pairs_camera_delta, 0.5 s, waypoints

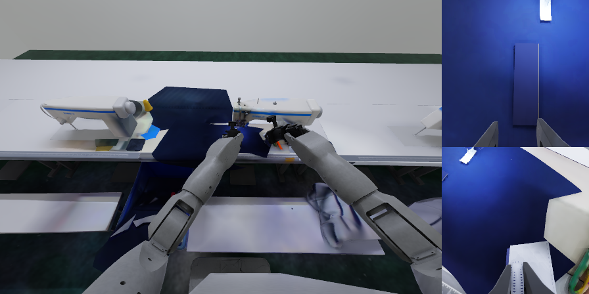R 262 -63 877, -31 -1 95, 88 -39 29, 9. L 61 -33 912, 1 6 100, 100 0 -1, 28. Base. Camera 780, 0 -60 -80

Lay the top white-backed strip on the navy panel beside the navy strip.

R: position x=-82 y=+39 z=+45 rotation rx=+0.0 ry=-13.3 rz=-16.1 grip=-5 | L: position x=-99 y=+37 z=-90 rotation rx=+4.9 ry=+6.2 rz=+7.4 grip=+1 | base forward=+0 left=+0 turn_left=+0.1
